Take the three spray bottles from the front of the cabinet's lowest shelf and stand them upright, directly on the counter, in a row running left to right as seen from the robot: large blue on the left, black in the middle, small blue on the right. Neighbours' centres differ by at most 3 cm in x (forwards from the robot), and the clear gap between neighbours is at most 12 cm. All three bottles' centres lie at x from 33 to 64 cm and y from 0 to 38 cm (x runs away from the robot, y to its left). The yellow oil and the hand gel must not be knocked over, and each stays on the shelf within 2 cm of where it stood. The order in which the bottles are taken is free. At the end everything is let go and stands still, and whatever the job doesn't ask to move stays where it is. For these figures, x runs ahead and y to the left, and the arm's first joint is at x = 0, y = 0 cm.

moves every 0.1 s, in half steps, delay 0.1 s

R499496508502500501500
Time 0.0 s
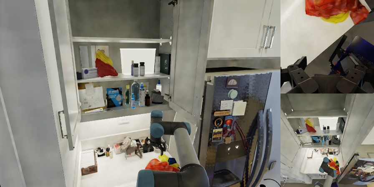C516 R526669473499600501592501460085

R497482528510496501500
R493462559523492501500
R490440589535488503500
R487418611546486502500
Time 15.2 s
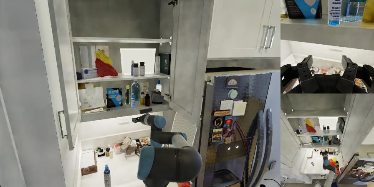C516 R496623524452529582586500551062

R591402458500536500500
R567428463500526500500
R540456475500516500500
R518480489500508500500
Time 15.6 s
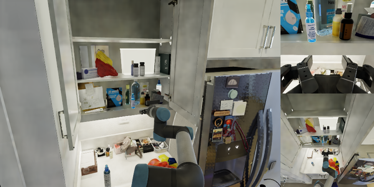C516 R512606517470530591595500531062

R505494497
hold
hold
hold
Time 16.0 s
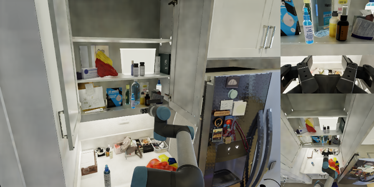C516 R513605516472530591596500529062

R501492509
R507476536496504499500
R514456572492508499500
R518444605488512498500
R519442624486514498500
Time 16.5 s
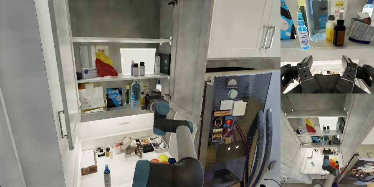C516 R515600525475532591597500526062

R515448629486514498500
R509458621486514498500
R504470598490512497500
R500484565492508498500
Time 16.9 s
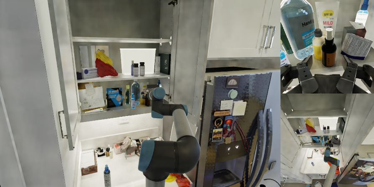C516 R518590547484540590599501517062

R499494529
R498500508
hold
hold
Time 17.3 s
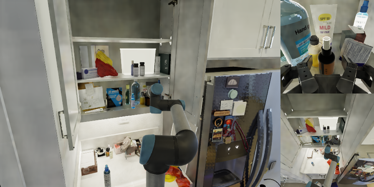C516 R518589553487542590599500515062

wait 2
R499502510500500500488
R498502520500500500488
R496500526500500500489
R494498523
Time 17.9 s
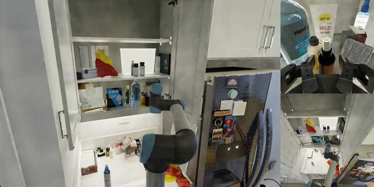C516 R517589555487543589599500515050

R495498522
R498500520
R498500518
R497500516
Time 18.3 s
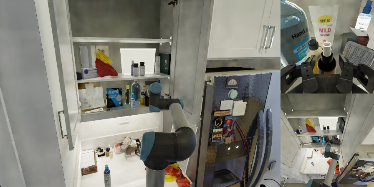C516 R517589559487543589599500515050

R498498514
R498498512
R499498508
R499500508500500500492
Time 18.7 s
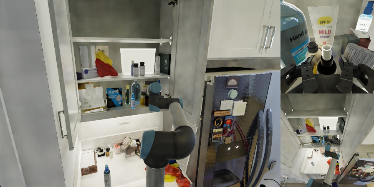C516 R516589561487543589599500515050

R499500508500500500492
R499500510500500500492
R498500508
R498500506500500500460
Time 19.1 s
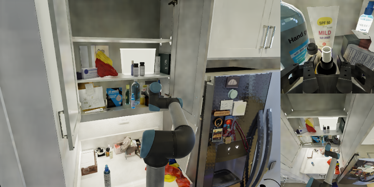C516 R516589562487543589599500515042

R499500504500500500460
R499500502500500500460
R499500502500500500472
R500500500500500500476
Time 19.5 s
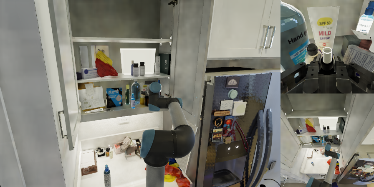C516 R516589563487543589599500515024

R500500500500500500476
R500500500500500500476
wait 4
R500488500
R500476500
R500480500
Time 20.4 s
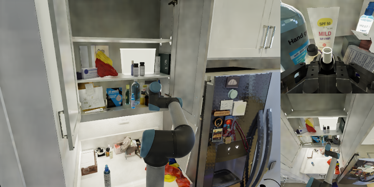C516 R516588563487543589599500515024

R500492500
hold
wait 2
R497498478500498500490
R489498418500490500490
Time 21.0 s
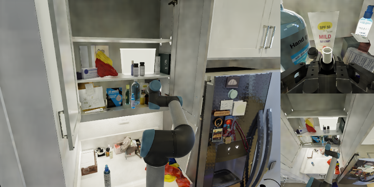C516 R516586562487543589599500515024

R477504343500482500490
R466518287501474498490
R460538275501474498490
R459548302502476501490
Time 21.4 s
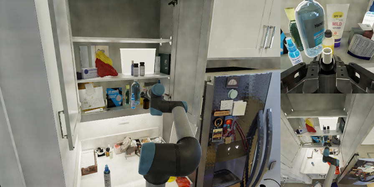C516 R511588534476543587596500526024

R470540366502484501490
R486520439502492501490
R499504485
hold
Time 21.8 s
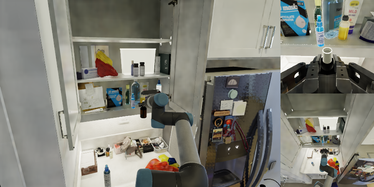C516 R506594512468542585594500535024

hold
hold
R498512508
R489542526499492497490
R476586553496484494490
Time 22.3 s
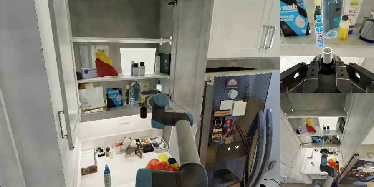C516 R506596513468542585593500536024

R463634574494472494490
R448678582492466493490
R436716574492458493490
R426744554494454494490
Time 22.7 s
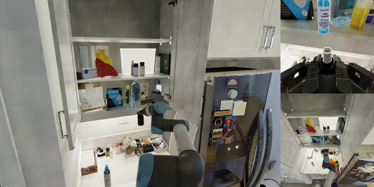C516 R499621526455547576586498551024

R419760524495450496490
R411764488496448499490
R411758450497448501490
R412742415501450504490
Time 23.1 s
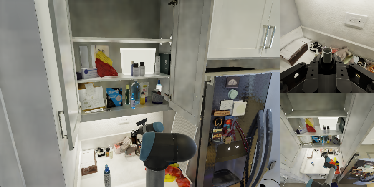C516 R484668529435550557566499575024

R419714385502454507490
R425680368503456509490
R436642361503462511490
R447608367503466511490
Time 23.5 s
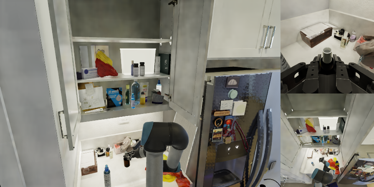C516 R470706509419546537541500591024

R458576383503474509490
R470550410504480508490
R483526444503488505490
R492510474501494503490
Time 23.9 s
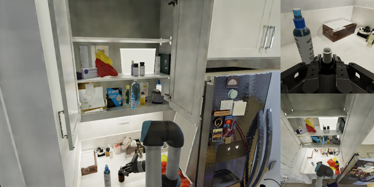C516 R463719489412541524527500596024

R497502491
R499502497
hold
hold
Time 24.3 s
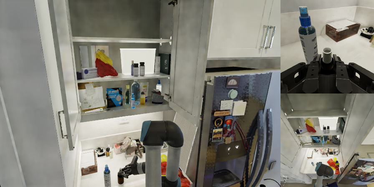C516 R462720487411540523525500597024

hold
R499506497
R499512497
R498514499
R500510500
R500506500500500500518
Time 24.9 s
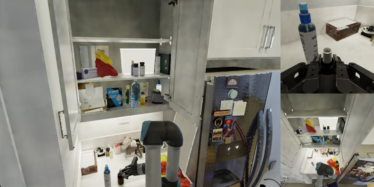C516 R462722487411540523525500597024

R500502500500500500518
R500500500500500500518
R500500500500500500512
hold
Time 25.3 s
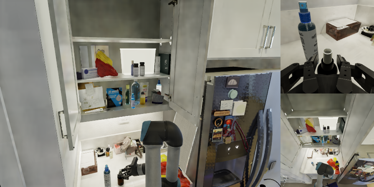C516 R462722487411540523525500597042

hold
hold
hold
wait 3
R500488500500500500520
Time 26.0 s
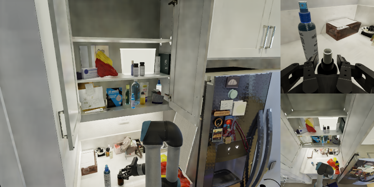C516 R462722487411540523525500597042

R500476500500500500520
R500466500500500500519
R500466500500500500508
R500472500
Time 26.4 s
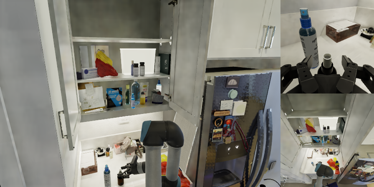C516 R462718487411540523525500597062

R500472500
R500470500
R500466500
R500466500
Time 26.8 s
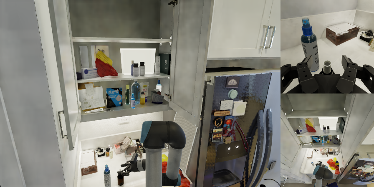C516 R462713487411540523525500597062

R500472500
R500484500
R500494500
hold
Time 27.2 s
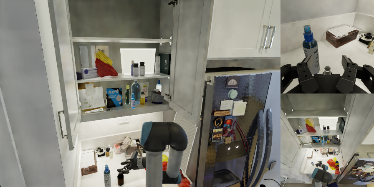C516 R462709487411540523525500597062

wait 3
R503494511498504499500
R508476540499510496500
R518446580499522489500
R529404612501532485500
